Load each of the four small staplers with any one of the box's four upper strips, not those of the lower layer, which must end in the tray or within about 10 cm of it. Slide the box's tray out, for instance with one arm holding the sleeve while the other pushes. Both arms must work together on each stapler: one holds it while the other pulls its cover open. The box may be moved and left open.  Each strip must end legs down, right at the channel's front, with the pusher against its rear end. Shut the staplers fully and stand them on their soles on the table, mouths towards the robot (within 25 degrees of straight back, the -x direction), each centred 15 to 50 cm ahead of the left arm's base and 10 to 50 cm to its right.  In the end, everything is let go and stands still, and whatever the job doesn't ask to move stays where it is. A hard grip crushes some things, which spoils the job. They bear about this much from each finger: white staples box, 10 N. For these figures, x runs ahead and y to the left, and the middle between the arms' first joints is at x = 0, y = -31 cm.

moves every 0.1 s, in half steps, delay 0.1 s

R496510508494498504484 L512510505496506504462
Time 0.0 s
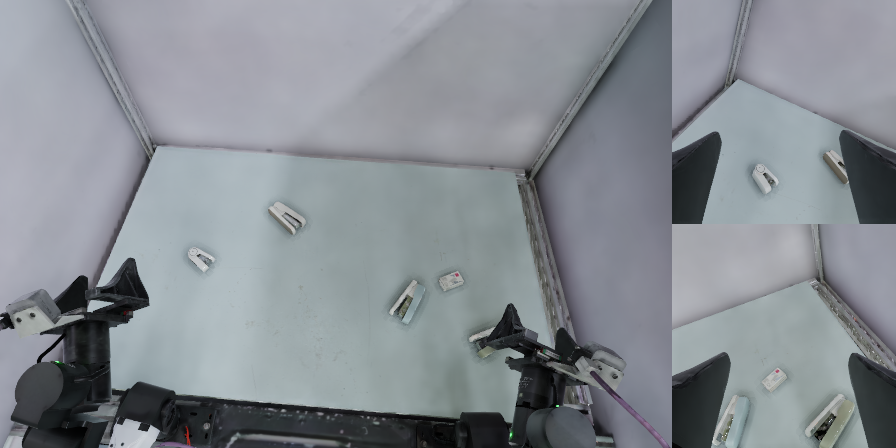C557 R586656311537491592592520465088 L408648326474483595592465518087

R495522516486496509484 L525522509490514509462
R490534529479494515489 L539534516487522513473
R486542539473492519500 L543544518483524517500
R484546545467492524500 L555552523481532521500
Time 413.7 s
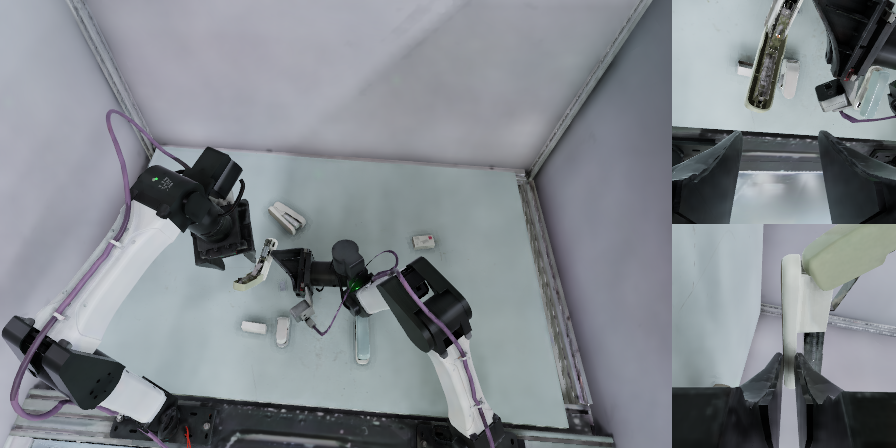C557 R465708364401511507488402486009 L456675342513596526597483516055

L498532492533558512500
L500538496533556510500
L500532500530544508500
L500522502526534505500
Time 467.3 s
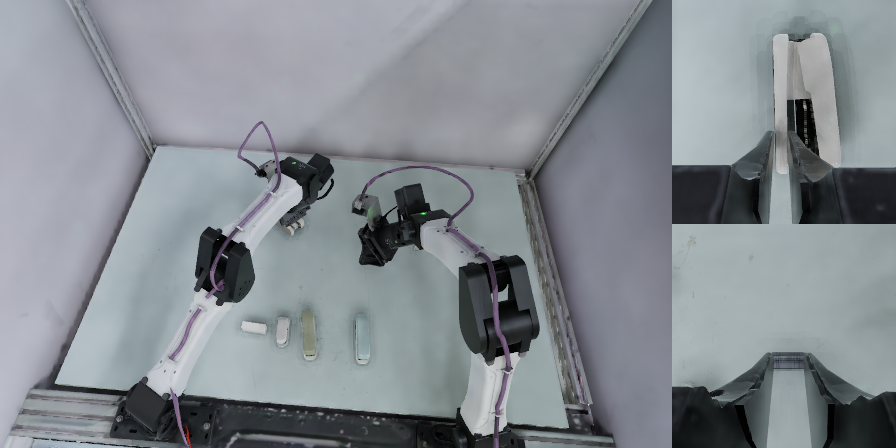C557 R521720371431570518546523586023 L468725399455583534571509570009

R593474511490524466490 L565410521545506474491
R583472510492520470490 L557420517541504476491
R591476509490520468490 L567414514547506473491
R596482505486520465490 L577412514550506469491
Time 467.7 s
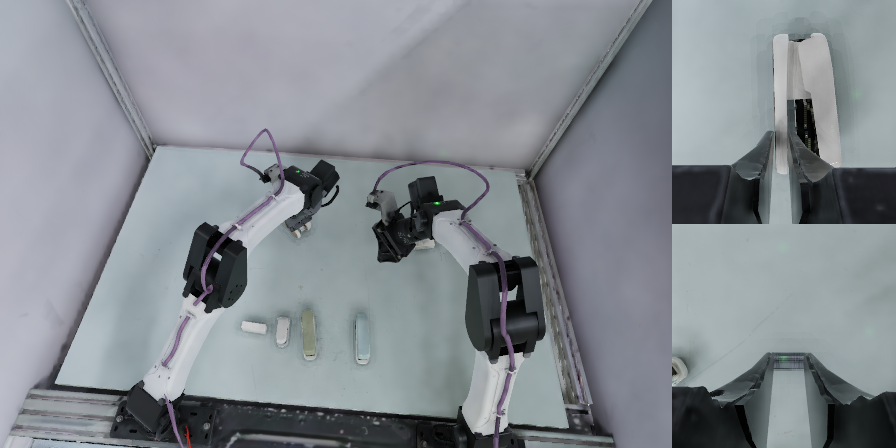C557 R533719372442579520558522579023 L473723397461582543573500568009

R584486501486518469490 L567418508547506471491
R592494501484518465490 L578410504550506469491
R598508495478518463490 L586406503556508465491
R590512493478516467490 L576412502552506467491
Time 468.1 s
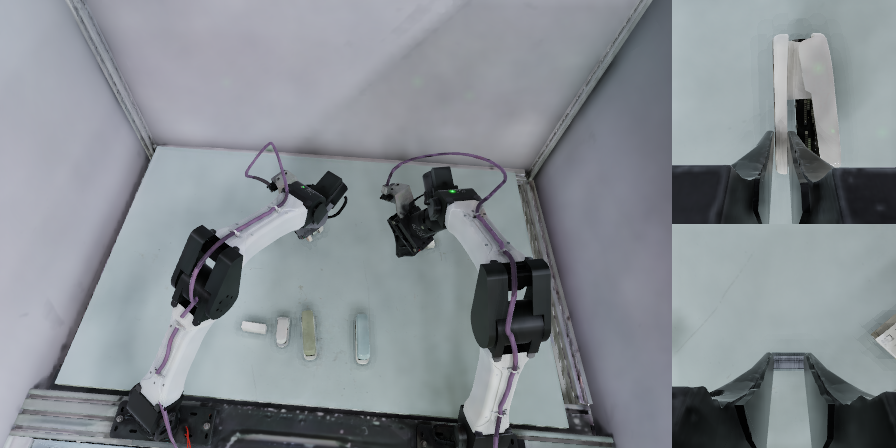C557 R544716374455587521567518572023 L481721392470579553576486563009

R598512493476516465490 L584410494552508463491
R602510489476516463490 L590404493554508459491
R592508491478514467490 L580410494550506459491
R598512489476514465490 L583408486548506459491
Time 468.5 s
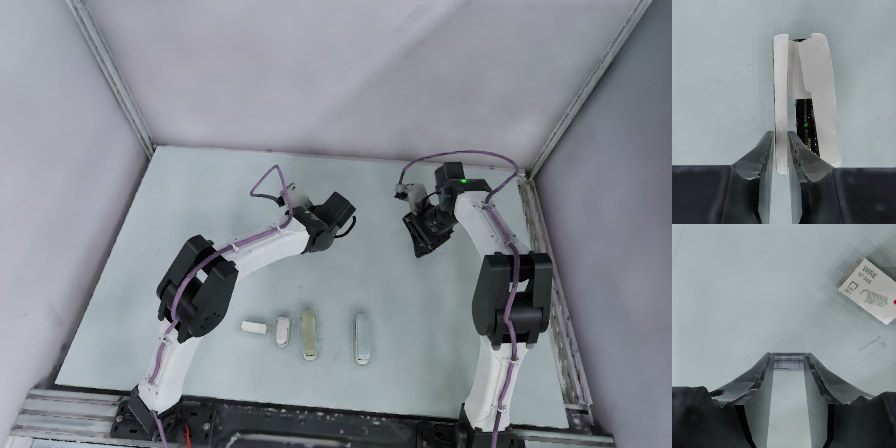C557 R557718374468593515575515565023 L490720385481573565578472555009

R601516485476514465490 L587408483548508455491
R591514487478512467490 L577412486544506458491
R595518481476512467490 L579414480542508458491
R599520481476512469490 L581412480542506456491
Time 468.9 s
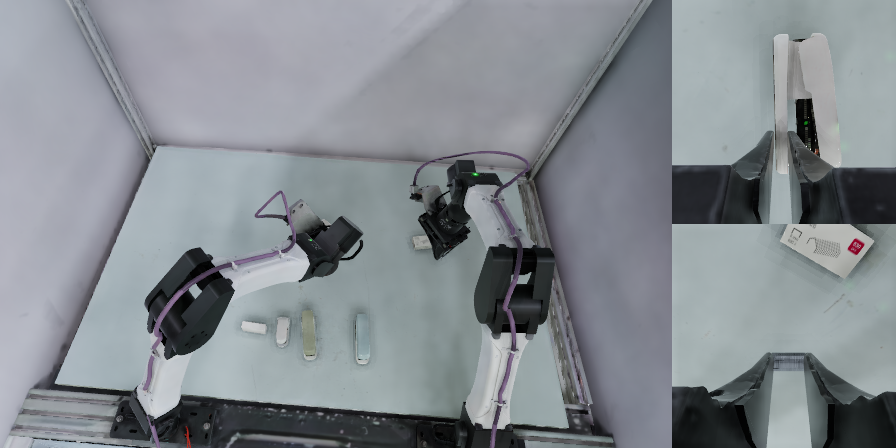C557 R569720374481598508581511558023 L499719378493567574578458546009

R591518481478512471490 L575414482538506456491
R595524477476512471490 L581412474537508452491
R595526471474512471490 L589408473539508448491
R579522476479508475490 L579406480537506450491
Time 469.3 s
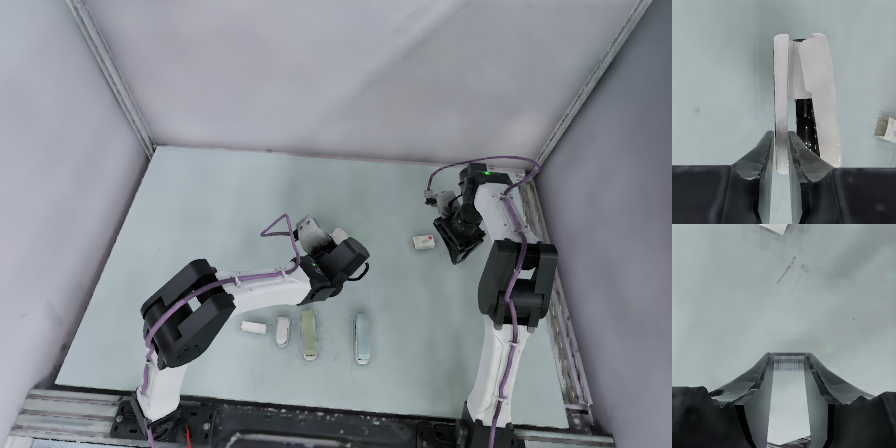C557 R581724372491600501585507552023 L507719370504561580576446537009

R569520476479506477490 L587400475539506444491
R561516477481504479490 L591394475539506438491
R549510483485502483490 L581394480535504440491
R545510484487502485490 L587392473535506436491
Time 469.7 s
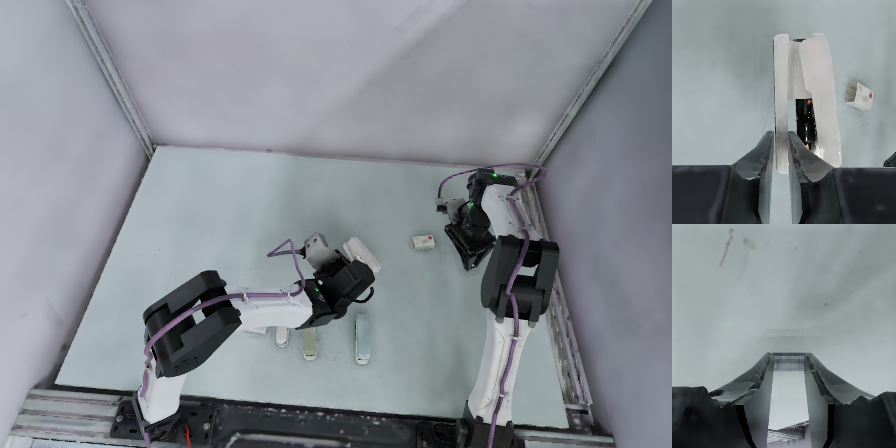C557 R590729370498600493588505547023 L516718363517551584569433527009

R541508484487502487490 L588390469533506434491
R535506486489502487490 L577400474529504438491
R532508490489500489490 L580410466527506438491
R530508490491500488490 L582420462525506437491
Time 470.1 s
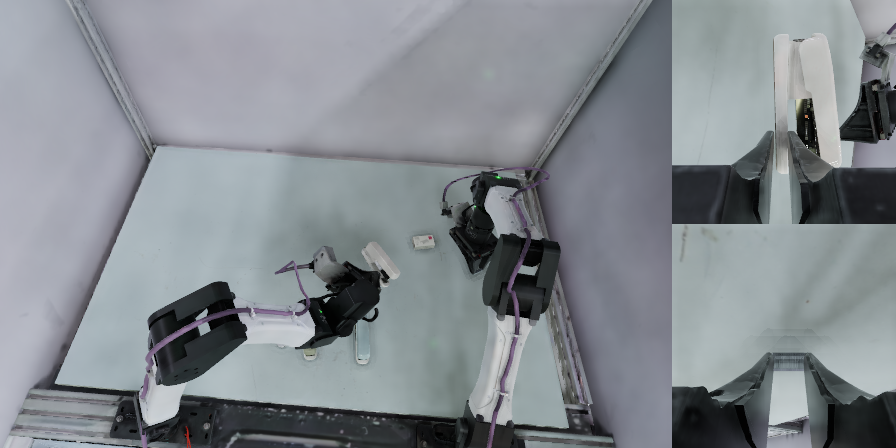C557 R593731369501600490589504546023 L527712357530538588556419517009

R526506491491500490490 L568436466521506445491
R524508491493500490490 L572448456517508447491
R522510493493500490490 L574446452517510445491
R518510495494500492490 L564442463515506447491
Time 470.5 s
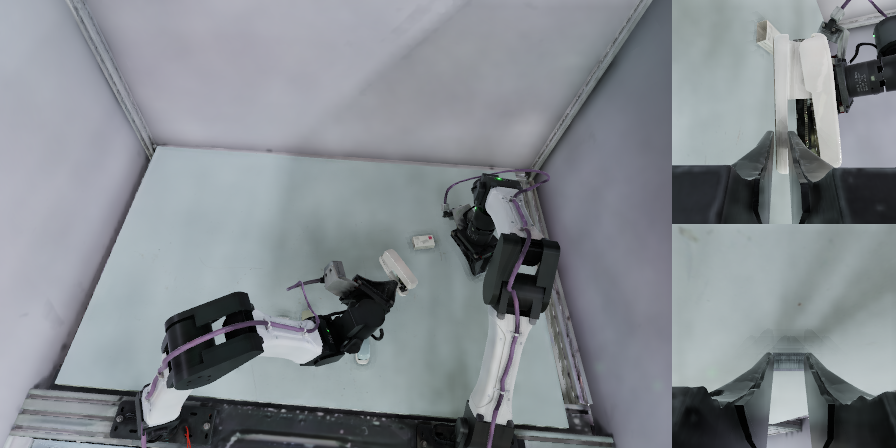C557 R595732368502599489589504545023 L536711350539527588542410509009

R516514491494500492490 L570444454513508447491
R516514491494500492490 L572442454511508445491
R516512491494500492490 L568436462511508447491
R515510489494500492490 L572430462511508447491
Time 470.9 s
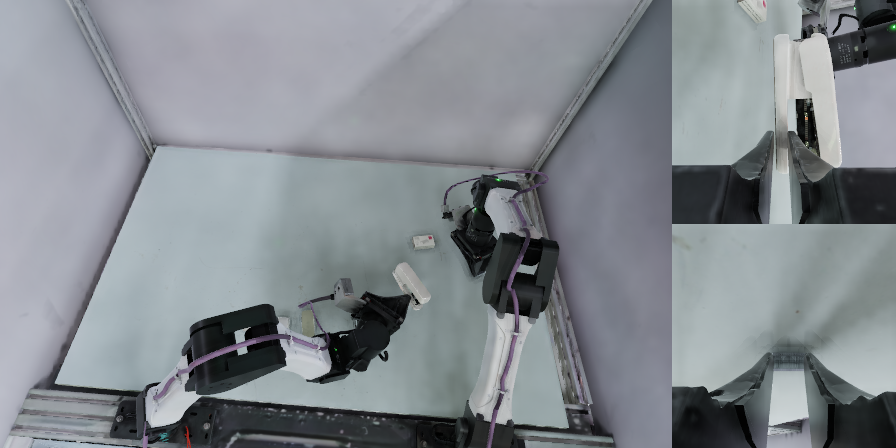C557 R595733369502599489589504545023 L543713343545519587531405505009

R515508487492500492490 L564424469509508449491
R515508487492500492490 L561420473509506449491
R515508485492500492490 L553424475508506454491
R515508487492500492490 L543430482506504460491
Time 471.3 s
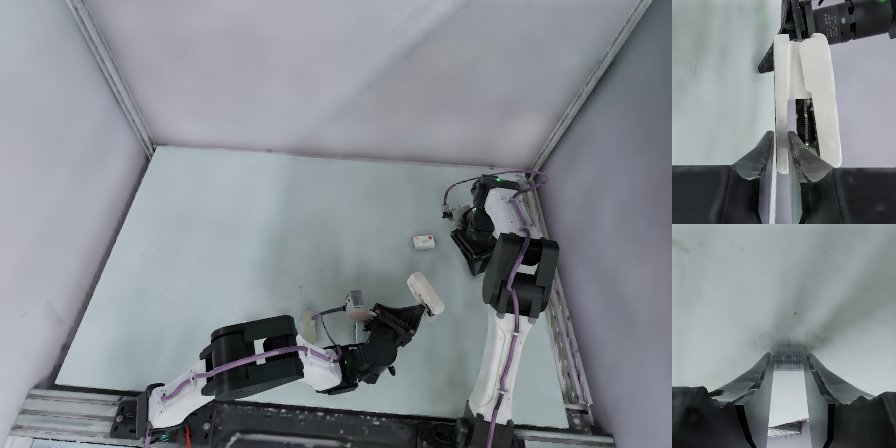C557 R595734369502599489589503545023 L551713337550512586520402502009

R513508487494500494490 L537434484506504464491
R509508489494500496490 L535436486506504466491
R506508492 L535436484506506466491
R502506494 L535440482504506468491
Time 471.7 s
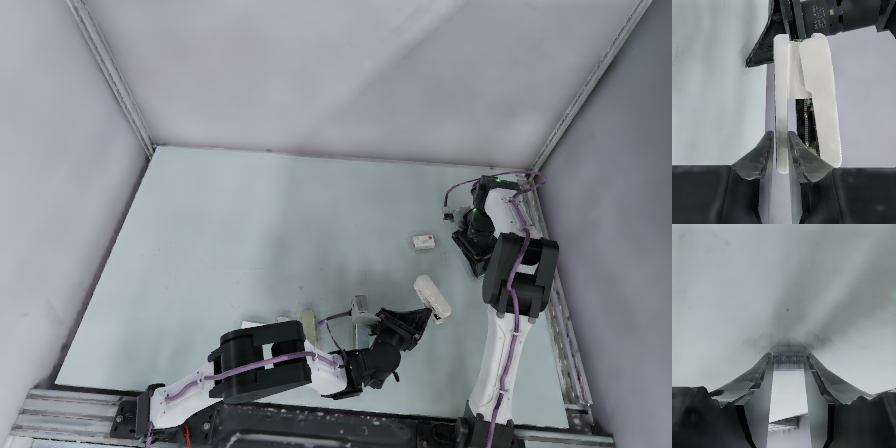C557 R597734368505599487589501546023 L554713336551508586514401501009

R500506496 L535442480504506468491
R498506496 L535440482504506468491
R498506498 L531440484504506470491
R498506498 L523440489505506474491
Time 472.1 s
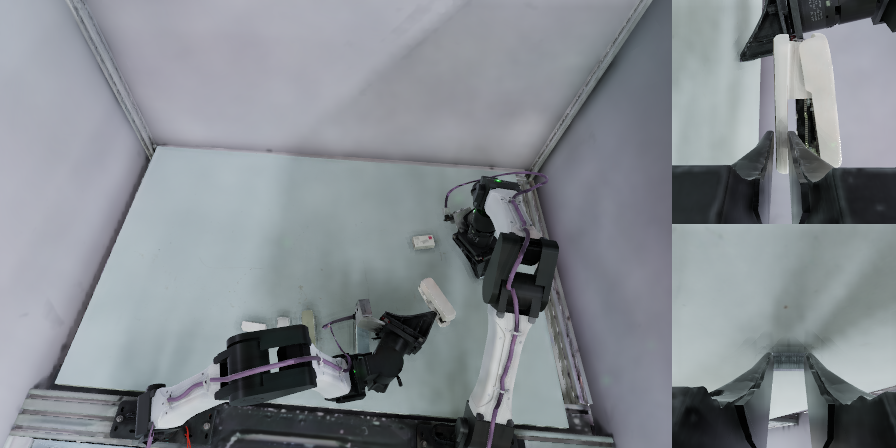C557 R597734368506599486589501546023 L556713334552506585511401501009

R498506500 L520438493505504474491
R498506500 L520438493505504474491
R498506500 L520438493505504476491
R498504500 L520440493503504476491
